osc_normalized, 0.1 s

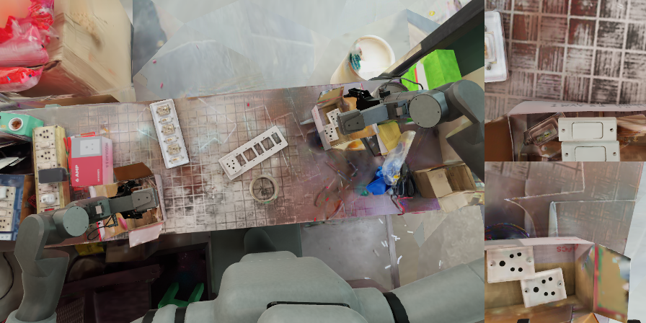R 464 -255 181, 25 25 -94, 93 21 30, 70. L 258 361 126, 10 -27 -96, -99 -15 -6, 69. Camera 266 72 927, 10 -2 -100, -7 -100 1

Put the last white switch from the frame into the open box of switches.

[0.000, 0.000, 0.000, 0.000, 0.000, 0.000, -1.00, 0.009, 0.045, 0.050, 0.057, -0.036, 0.003, -0.99]
